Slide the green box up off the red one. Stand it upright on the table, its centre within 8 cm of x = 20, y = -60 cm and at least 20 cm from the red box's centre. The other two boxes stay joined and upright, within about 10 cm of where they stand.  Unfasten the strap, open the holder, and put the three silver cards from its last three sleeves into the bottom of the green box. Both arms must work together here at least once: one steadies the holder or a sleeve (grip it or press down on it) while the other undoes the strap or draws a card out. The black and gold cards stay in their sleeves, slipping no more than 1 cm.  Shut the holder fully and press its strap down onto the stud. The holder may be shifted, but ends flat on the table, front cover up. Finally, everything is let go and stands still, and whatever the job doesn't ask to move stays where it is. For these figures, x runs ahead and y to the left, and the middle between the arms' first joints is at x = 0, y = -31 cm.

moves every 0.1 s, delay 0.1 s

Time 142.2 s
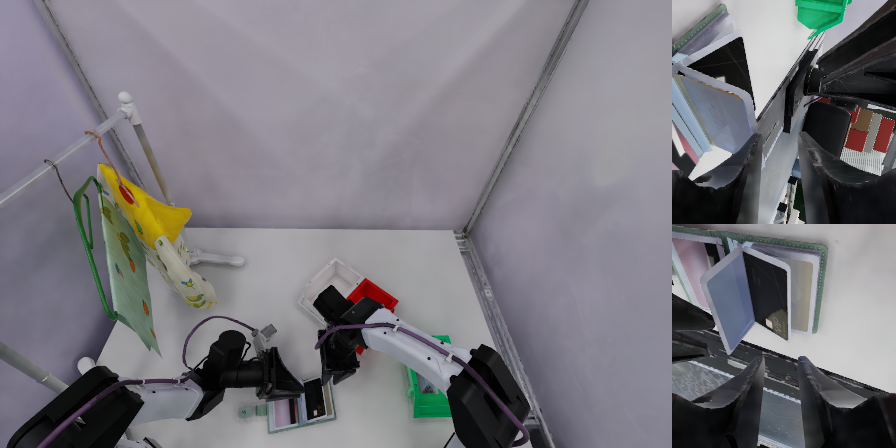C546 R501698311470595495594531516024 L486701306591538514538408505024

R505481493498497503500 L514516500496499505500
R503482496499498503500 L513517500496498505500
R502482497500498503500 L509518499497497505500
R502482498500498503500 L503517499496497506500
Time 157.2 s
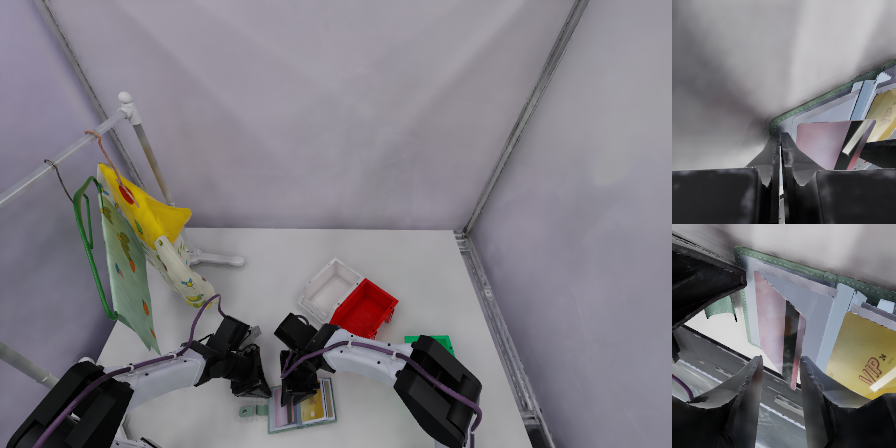C546 R477712303454588489587548516022 L463719309552585509584447514000

R501507502497498520494 L500502498
R502506502497498520493 L500502498
R502506502497499521500 L500502498
R503506503497499520495 L500502498
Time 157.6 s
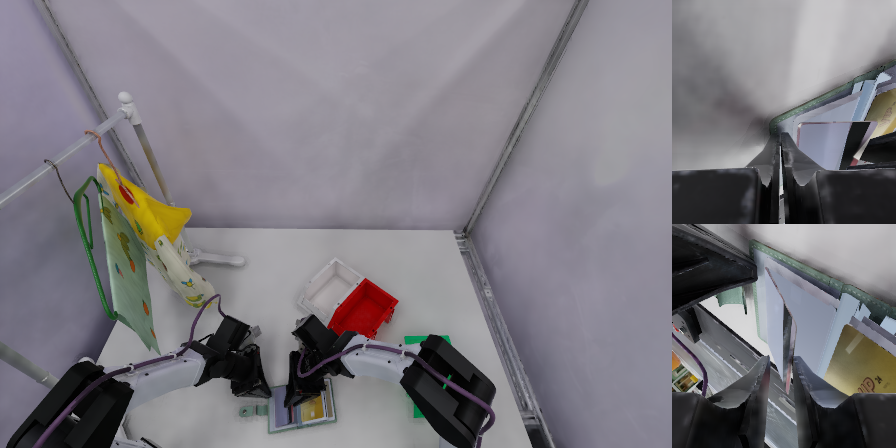C546 R477712303435574484573567514014 L463719309552585509584447514000

R504507503497500520500 L500502498
R504507504497501519500 L500502498
R505508504496501520500 L500502498
R504510504496502512500 L500502498
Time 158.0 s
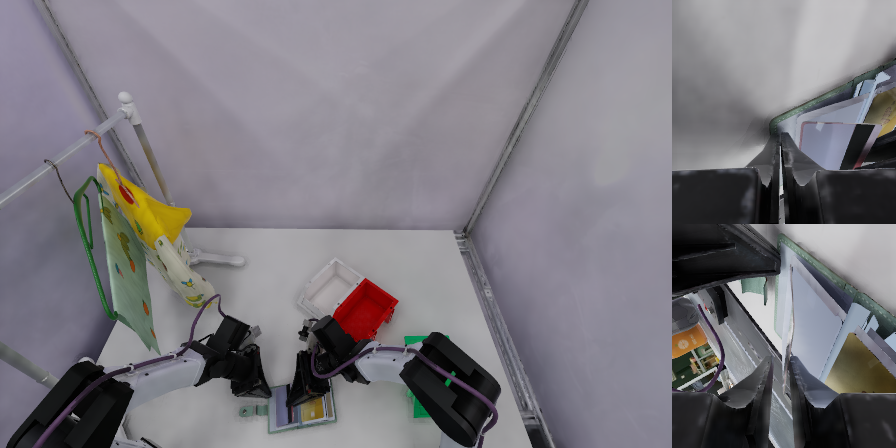C546 R477710303419556482554583514012 L464719309552585509584447514000

R503513503496502505500 L500502498
R502514503496503499500 L500502498
R503515503497503497500 L500502498
R503515503496503496500 L500502498
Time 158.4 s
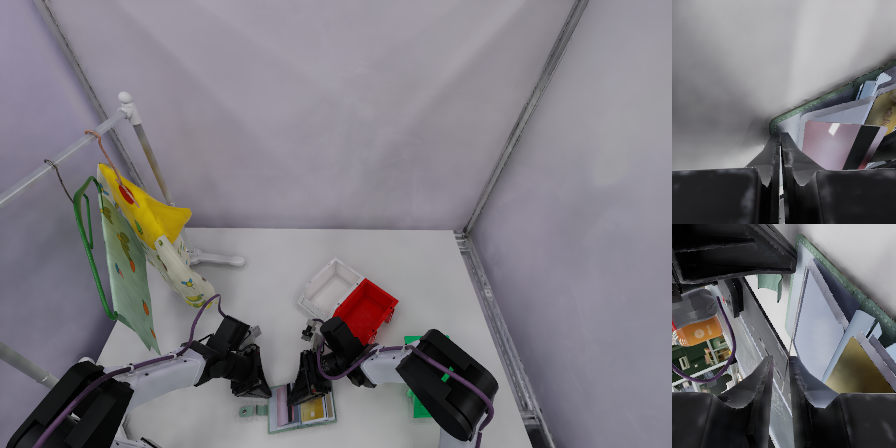C546 R477710303415549481547587514012 L464719309552585509584447515000

R503516503496503496500 L500502498
R504515503496503495500 L500502498
R504513503497503495500 L499502498
R505511502498503495500 L499502498
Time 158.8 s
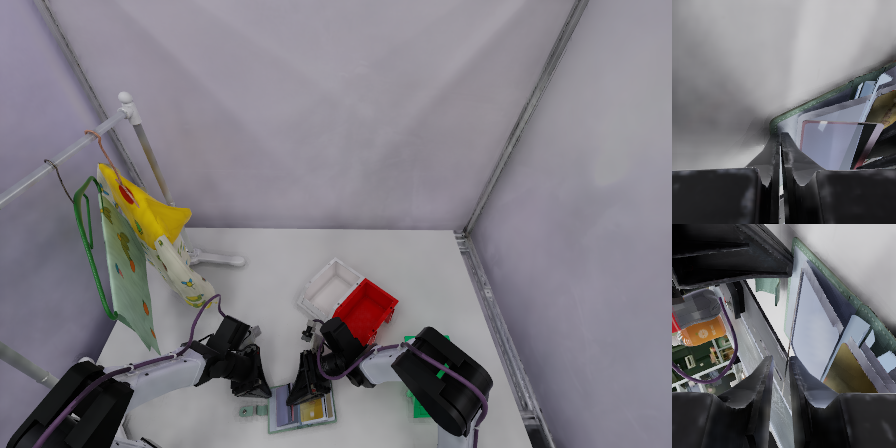C546 R477711303415548480547588511012 L464719309552585509584447515000

R504509501499502496500 L499502498
R503507501500502496500 L499502498
R503507500500502496500 L500502498
R503506500500501497500 L499502498
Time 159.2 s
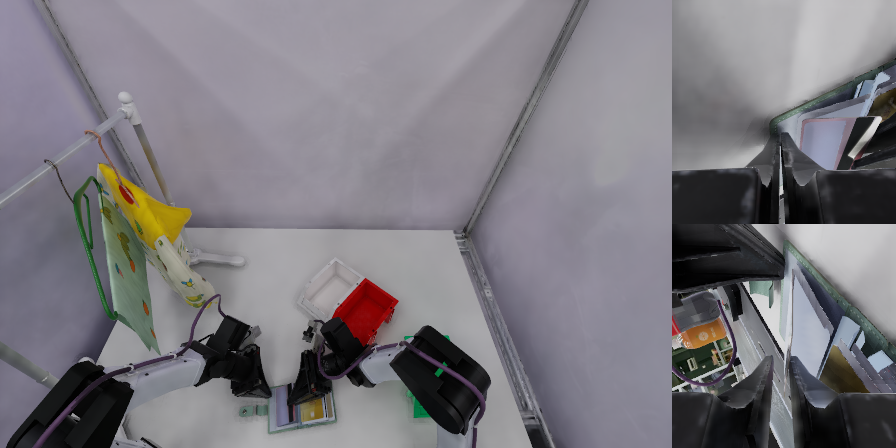C546 R477712304415549481548587510012 L464719309552585509584447515000

R503504499 L499502498
R502503498 L499502498
R502502498 L499502498
R501501499 L499502498
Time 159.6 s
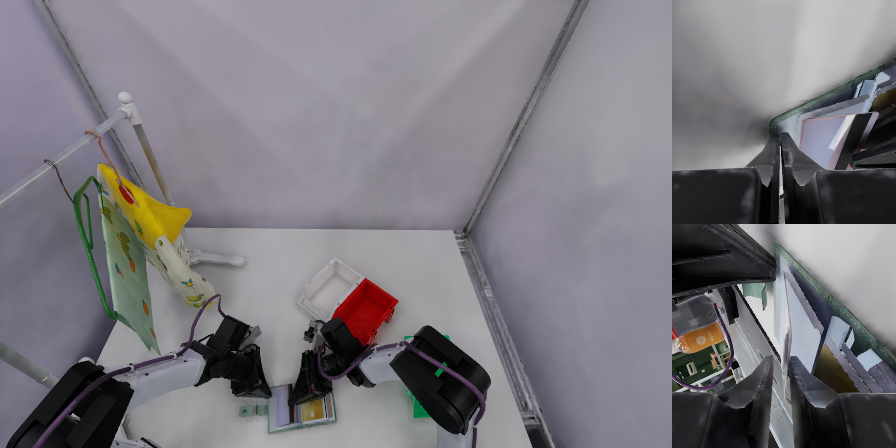C546 R477713304416551482550586509012 L464719309552585509584447515000

L499502498
L499502498
L500502498
R502500500 L499502498
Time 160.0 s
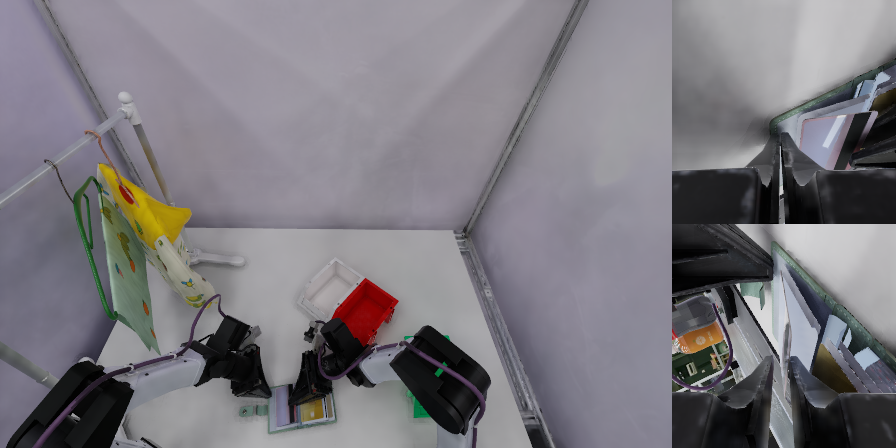C546 R478713304416551482550586509012 L464719309552585509584447515000

R504499500 L499502498
R504499500 L499502498
R503499499 L500502498
R502498498 L499502498
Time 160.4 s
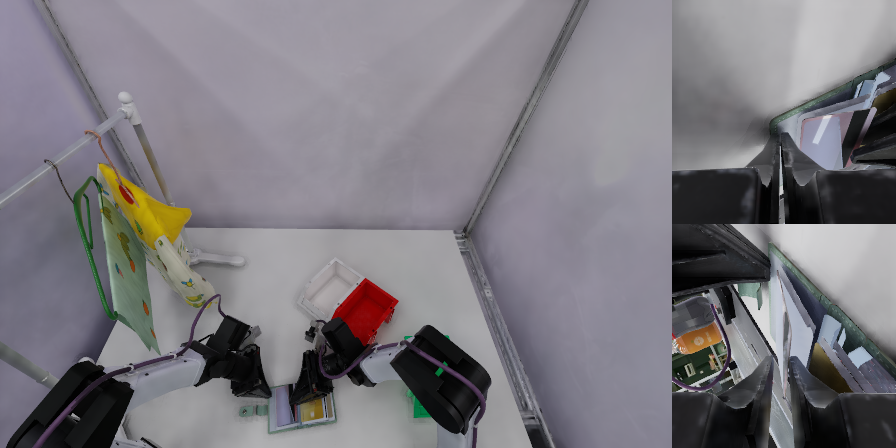C546 R478714304416552482551586510012 L464719309552585509584447515000

R501498498 L499502498
R501498498 L499502498
R501498498 L499502498
R501498498 L499502498
R501497498 L500502498
R500497499 L499502498
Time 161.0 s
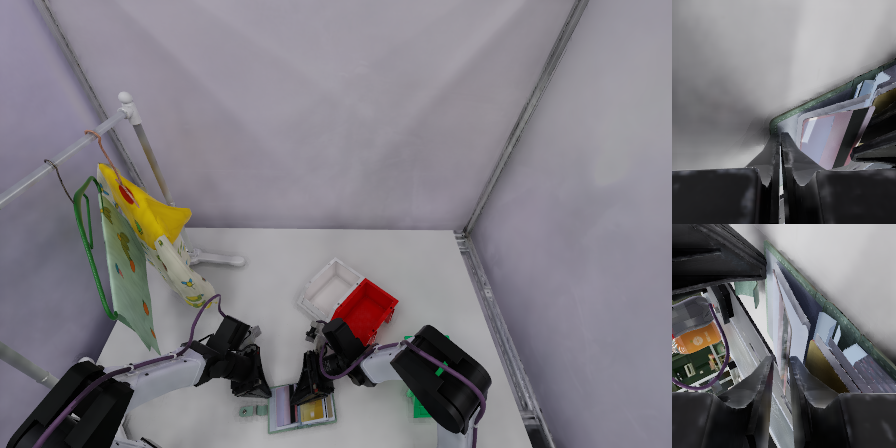C546 R479714304417552482551585509012 L464719309552585509584447515000

R500496499 L499502498
R499497499 L499502498
R499497500 L499502498
R499497500 L499502498
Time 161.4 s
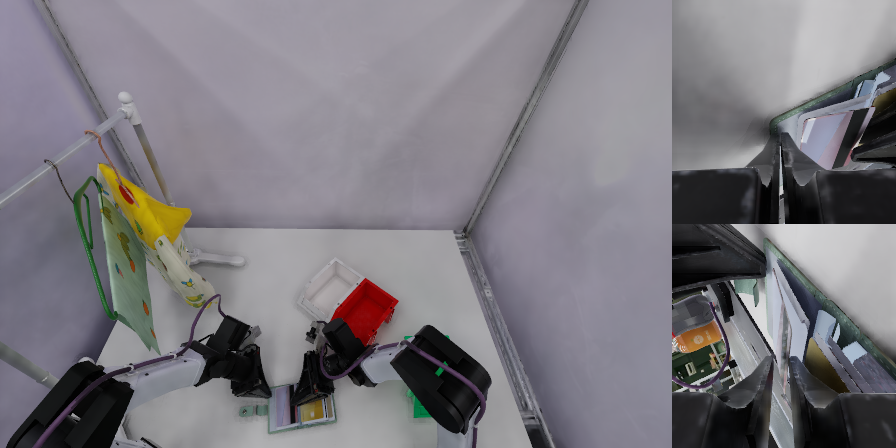C546 R479714304416552481551586509012 L464719309552585509584447515000

R499497500 L499502498
R499498501 L499502498
R499498501 L499502498
R499498501 L499502498
R499498501 L499502498
R499498501 L499502498
R499498501 L499502498
R499498501 L499502498
L499502498
L499502498
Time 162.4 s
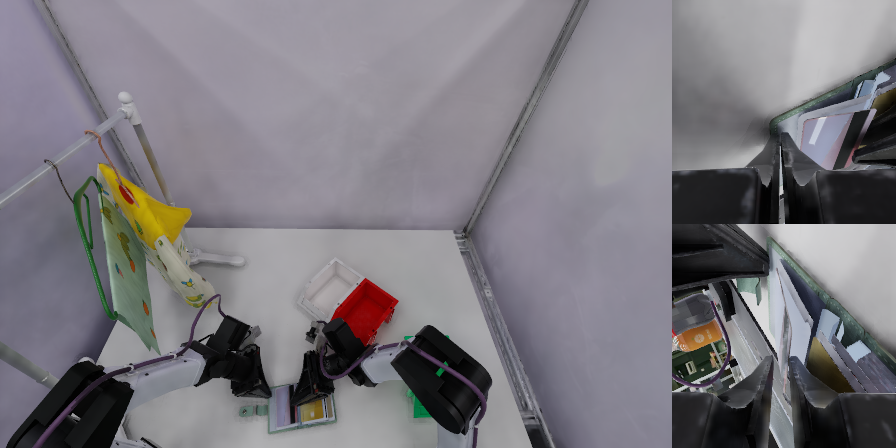C546 R479713304416551481550586510012 L464719309552585509584447515000

L499502498
L499502498
R500500500500500500489 L499502498
R500500500500500500489 L500502498
R500500501500500500495 L499502498
L499502498
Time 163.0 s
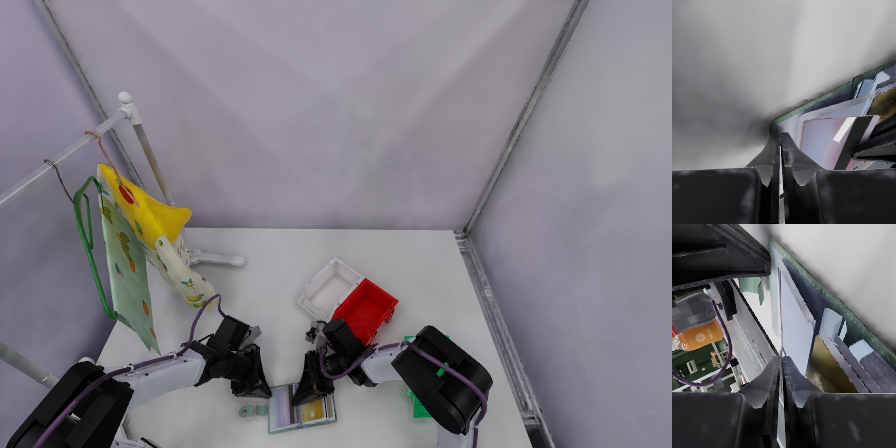C546 R479713304416551481550586509002 L464719309552585508584447515000

L499502498
L499502498
L499502498
L499502498
L499502498
L499502498
L499502498
L499502498
L499502498
L499502498
R502499501 L499502498
R505498501 L499502498
R506498502 L499502498
R508497502 L499502498
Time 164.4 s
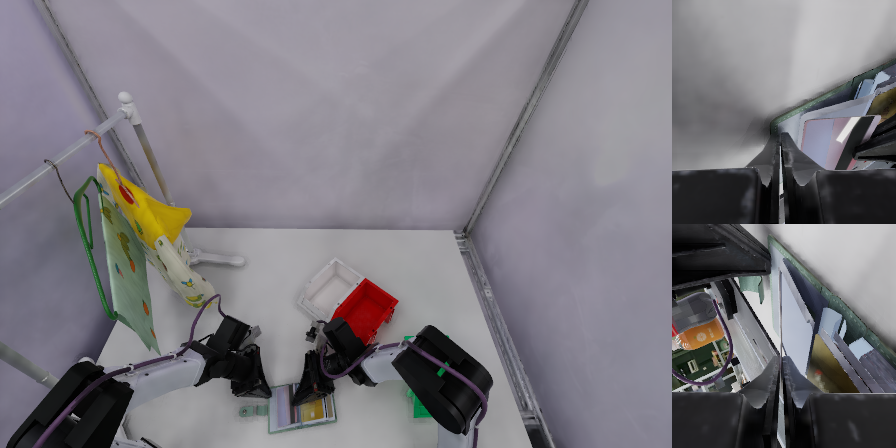C546 R479713304416551480550586509002 L464719309552585509583447515000

R509496502 L499502498
R509496501 L498502498
R510495501501501498500 L497502497
R511496501501501496500 L497502497
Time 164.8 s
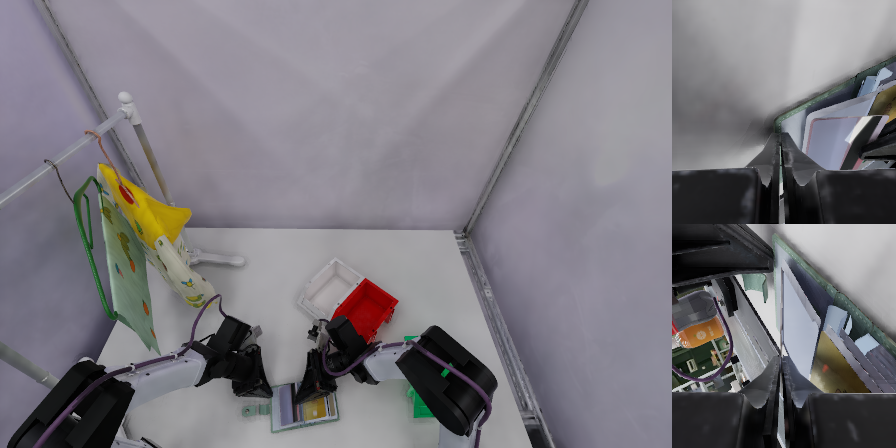C546 R481711304416551480550586509001 L464719310553584509583446514000

R511497501501501496500 L497502497
R512499501501501494500 L497502497
R511499501501501493500 L498500499
R508498500501501493500
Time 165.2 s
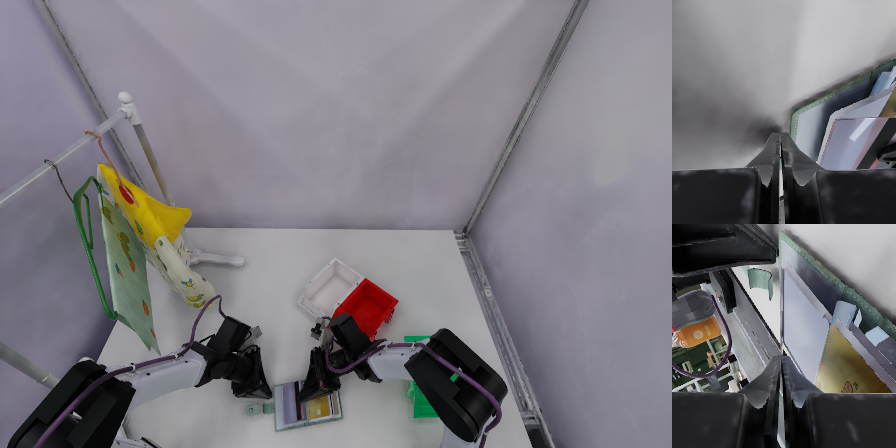C546 R483710305418554481553584511002 L464719309552585508584447515000

R506498500500501495500
R503498500500501497500
R502498500
R501497501
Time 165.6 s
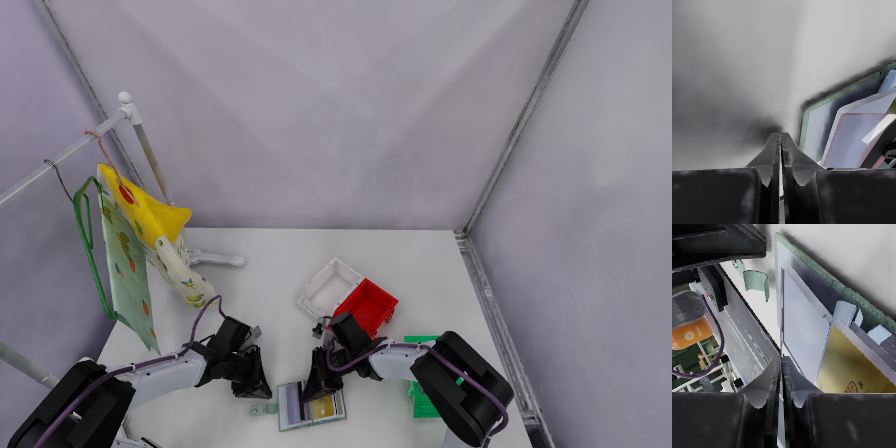C546 R485710305420557481556582512002 L464719309552585508584447515000

R500497501
R500498501
R499497501
R499497501
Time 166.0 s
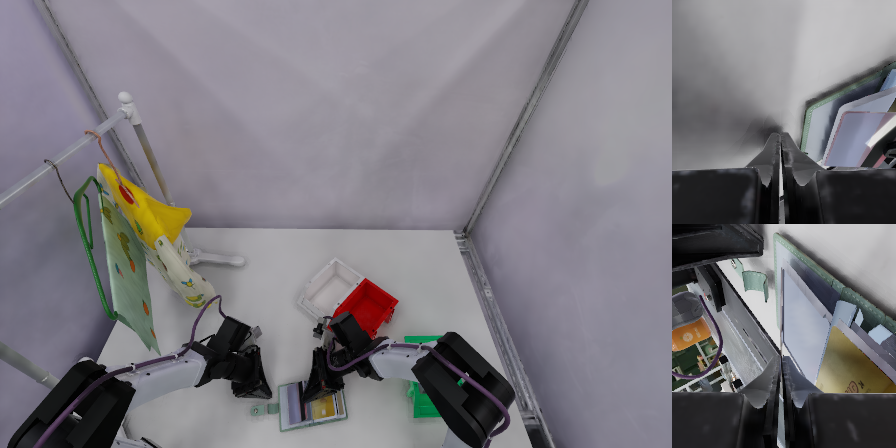C546 R485710305421558482557581512002 L464719309552585508584447515000

R499497501
R498498501
R498498501
R498498501
R498499501
R499499501 L496493499
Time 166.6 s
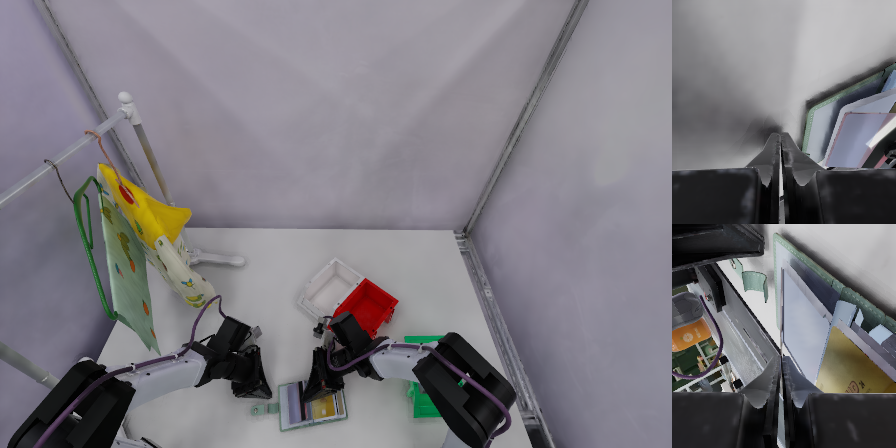C546 R485710305421558482557581512002 L464719309552585508584447515000

R499499500 L494486498
R495503499499500503500 L489483498
R492506499499500504500 L485480499
R489509498499500506500 L489482505503500498500
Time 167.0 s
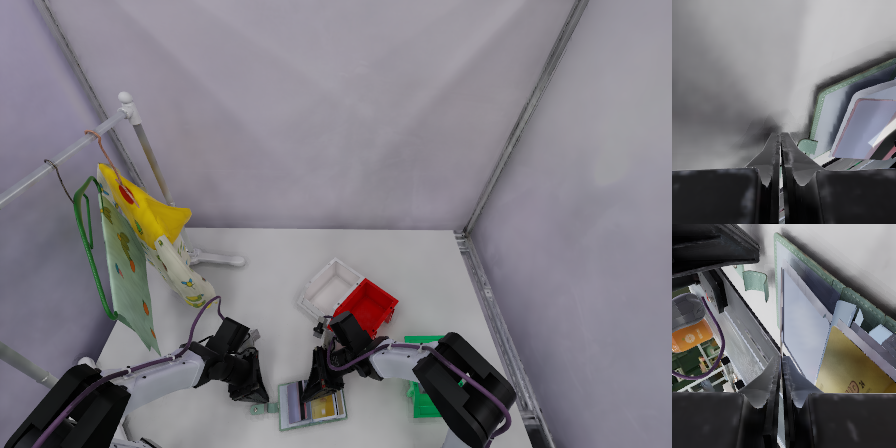C546 R484709306420557483556582511002 L461718306550586505585450515000

R487513494498499506500 L495485506503500497500
R486516492498499505500 L501488504502501497500
R486514491498499504500 L503489504501501497500
R488510492499499503500 L503489505501501497500
